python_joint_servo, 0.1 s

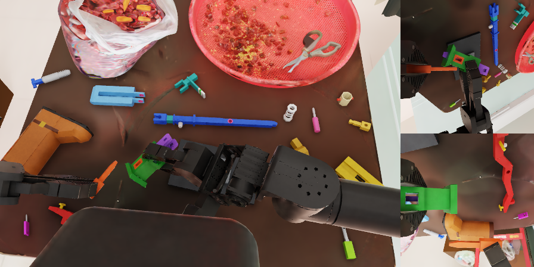R joints -54 -52 83 -134 37 13 41, 345 80 143, 32 70 -63, 18 61 77, 34. L joints 54 61 55 -136 103 63 -18, 254 190 188, 18 -81 -56, -47 -57 67, 13. Camera 73 -45 819, 45 4 -89, 9 -100 0
right.servo_j([-0.937, -0.909, 1.448, -2.346, 0.637, 0.224, 0.721])
right.gripper.move(0.034)
left.servo_j([0.949, 1.064, 0.962, -2.382, 1.793, 1.097, -0.319])
left.gripper.move(0.013)

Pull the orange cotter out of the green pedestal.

right.servo_j([-0.947, -0.958, 1.483, -2.303, 0.746, 0.084, 0.607])
right.gripper.move(0.022)
left.servo_j([0.918, 1.145, 1.050, -2.368, 1.741, 1.181, -0.361])
left.gripper.move(0.000)
